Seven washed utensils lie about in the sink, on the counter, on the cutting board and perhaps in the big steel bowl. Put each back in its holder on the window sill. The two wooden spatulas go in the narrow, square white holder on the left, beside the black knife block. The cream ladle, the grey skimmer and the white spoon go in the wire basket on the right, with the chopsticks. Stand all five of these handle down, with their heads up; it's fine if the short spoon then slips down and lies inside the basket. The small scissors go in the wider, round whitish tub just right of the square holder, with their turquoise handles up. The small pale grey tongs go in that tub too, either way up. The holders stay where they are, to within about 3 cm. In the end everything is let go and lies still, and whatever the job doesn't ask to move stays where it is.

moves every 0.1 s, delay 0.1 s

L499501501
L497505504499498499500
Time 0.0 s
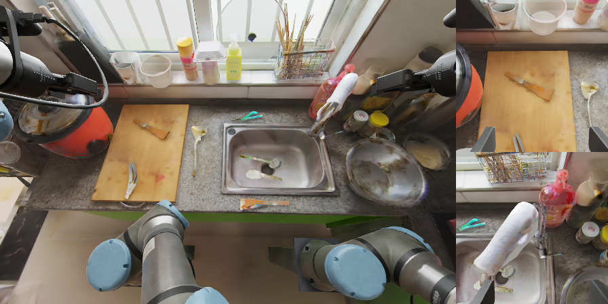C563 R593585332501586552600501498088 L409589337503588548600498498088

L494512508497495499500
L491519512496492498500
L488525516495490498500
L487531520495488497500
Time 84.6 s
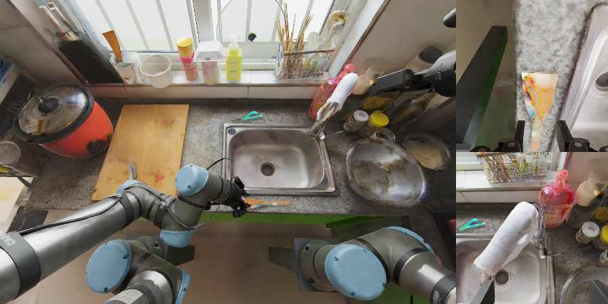C563 R593585332500586552600501498088 L515678289550587502495500600033

hold
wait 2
L503506500500500499518
L506511500500500500518
L506512500500500500517
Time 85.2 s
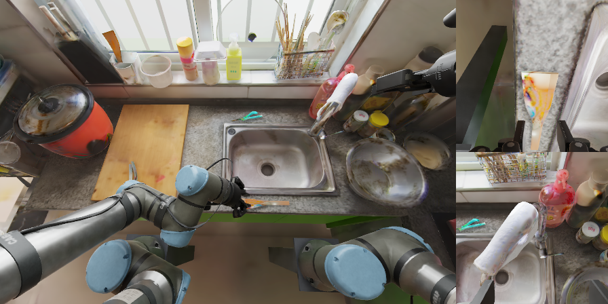C563 R593585332500586552600501498088 L515678289550586502495500600040

L506511500
L506512501
L506511499
L505511499
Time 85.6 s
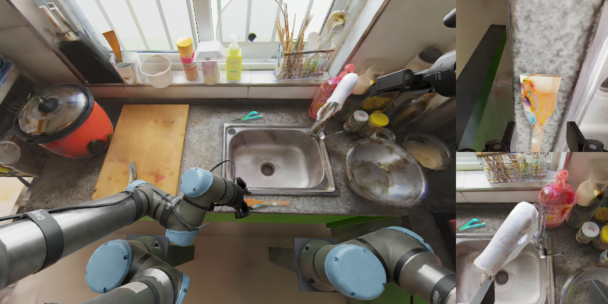C563 R593585332500586552600501498088 L518683289550586502495500600051

L506512499500501500500
L506512500
L506511500
L506510501
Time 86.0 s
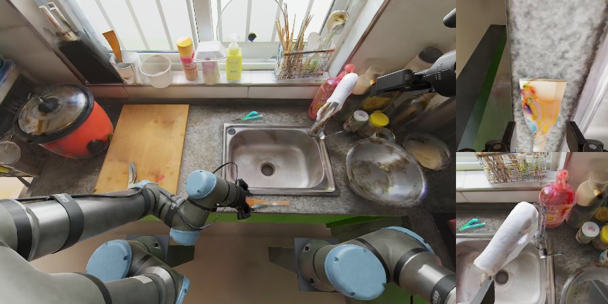C563 R593585332500586552600501498088 L520687289550586502496500600051

L506511501
L506510501
L505509500
L504506500
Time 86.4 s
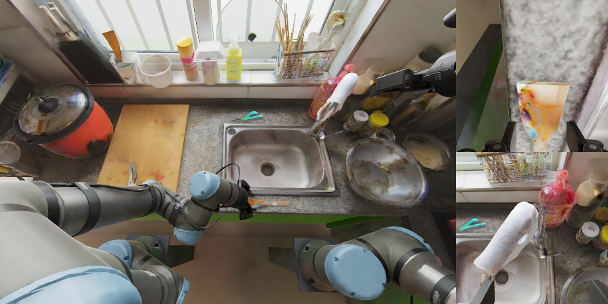C563 R593585332500586552600501498088 L522690289550586502496500600051

L502503500
L501501500
hold
hold
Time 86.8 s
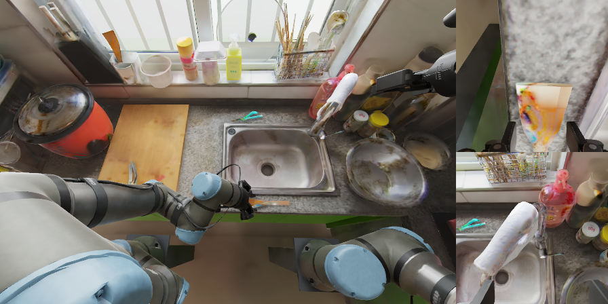C563 R593585332500586552600501498088 L523691289550586502496500600051

L500501500500500500460
L500501500500500500460
L500500500500500500460
L500500500500500500463
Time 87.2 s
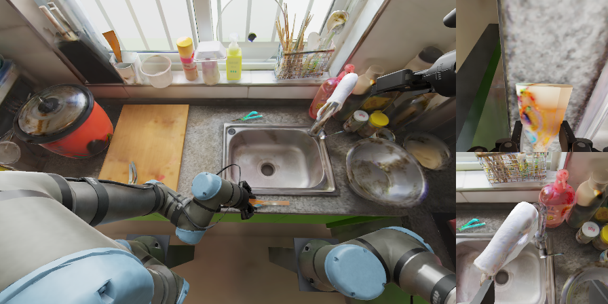C563 R593585332500586552600501498088 L523691289550586502496500600037

L500500500500500500463
L500500500500500500463
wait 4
L500494500
L500488500
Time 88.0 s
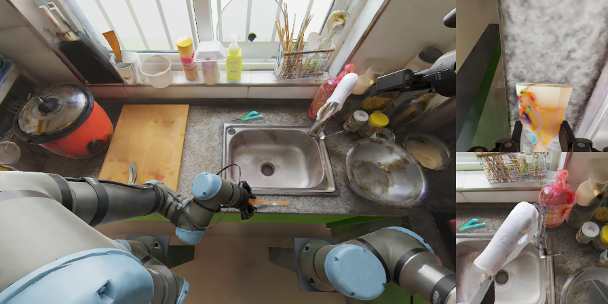C563 R593585332500586552600501498088 L522691289550587502496500600037

L501483501
L501483501
L501482501
L500486501
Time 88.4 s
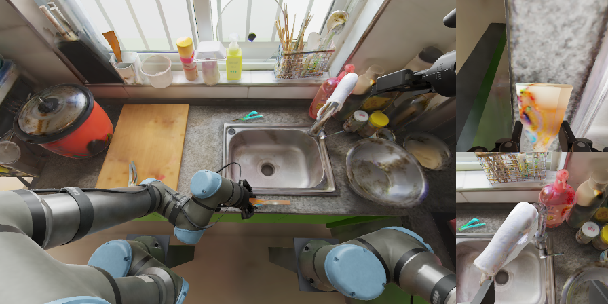C563 R593585332500586552600501498088 L522686289550587502496500600037

L500492501
L500498501
hold
hold
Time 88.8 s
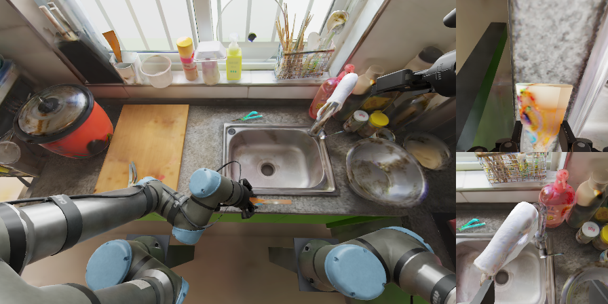C563 R593585332500586552600501498088 L522684289550587502496500600037

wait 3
L500499503
L500496512503501500490
L499493525506502501490
L497489540510504502490
L494486553513505503490
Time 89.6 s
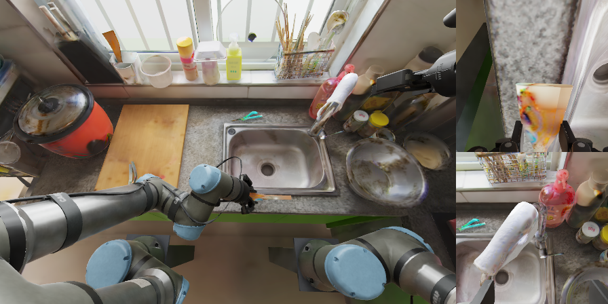C563 R593585332500586552600501498088 L522682295550587505497495600037

L490482564515506504490
L485478573517507505490
L479473582519507507490
L472469588521508509490
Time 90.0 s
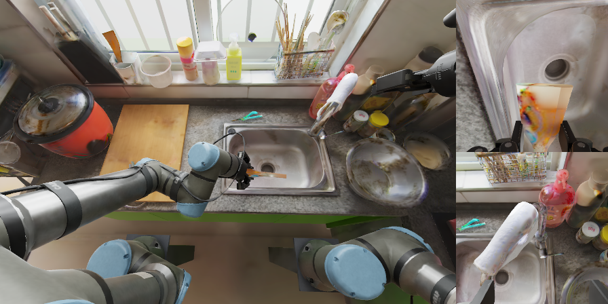C563 R593585332500586552600501498088 L519674319547586519506475597037

L464464592521508512490
L456460593521509514490
L448455593521508516490
L440451592521508517490
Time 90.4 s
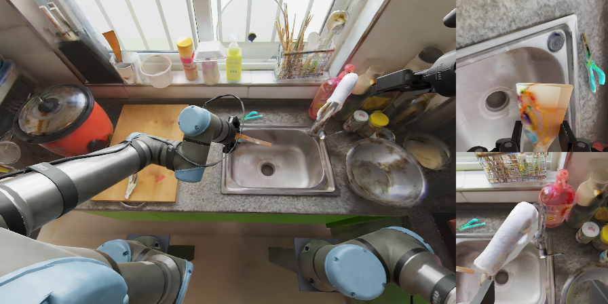C563 R593585332500586552600501498088 L505660353537585538521452585037

L433447588520508519490
L426445582518508521490
L421443575516507523490
L418442568514506524490
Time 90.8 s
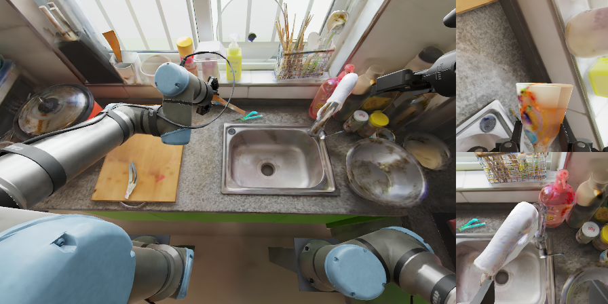C563 R593585332500586552600501498088 L481640385521580556543440568037

L416441559512505524490
L416442550510504524490
L418444541508504523490
L422447533506503522490
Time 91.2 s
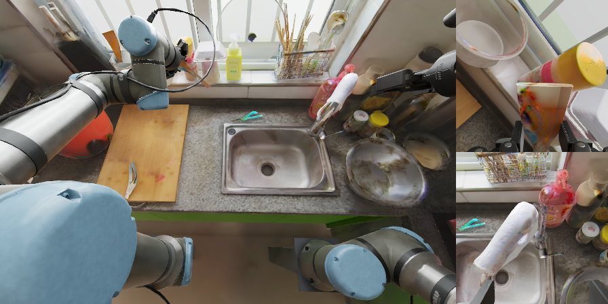C563 R593585332500586552600501498088 L451618406502573568564447556037

L428452525504502521490
L435457519503501519490
L445463514502501516490
L455470509501501512490
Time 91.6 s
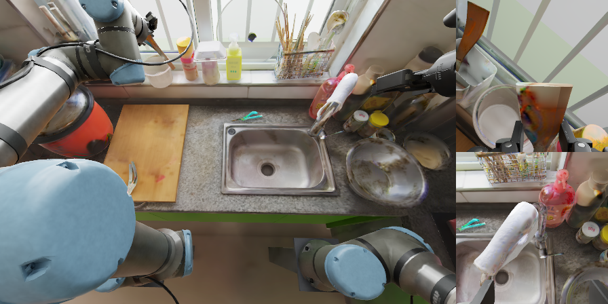C563 R593585332500586552600501498088 L425600416486568572577462551037

L467479506500501509490
L480488503500500506490
L491495502
L498500500
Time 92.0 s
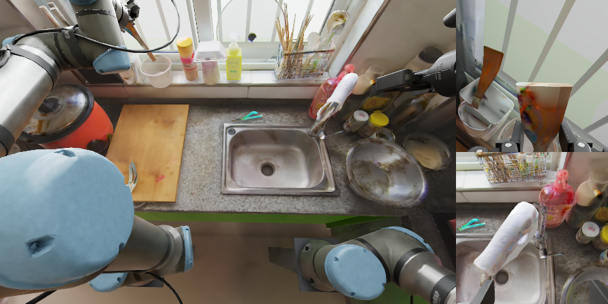C563 R593585332500586552600501498088 L414592418479565573581470550037

hold
L500502500
hold
L500502500
L500502500
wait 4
L496500506499502502490
L484499520497505507490
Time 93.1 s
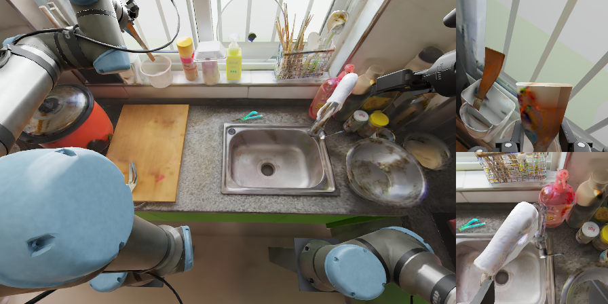C563 R593585332500586552600501498088 L414593418478565573582471550037

L469497538495509513490
L457498549494511518490
L453500551494512520490
L457503545494511518490
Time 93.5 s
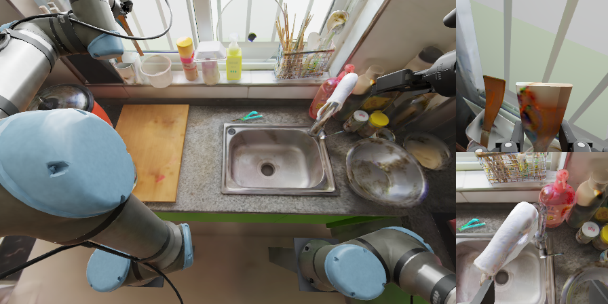C563 R593585332500586552600501498088 L403592431476565572590488542037

L469503531495507512490
L485501514498503505490
L496499503
hold
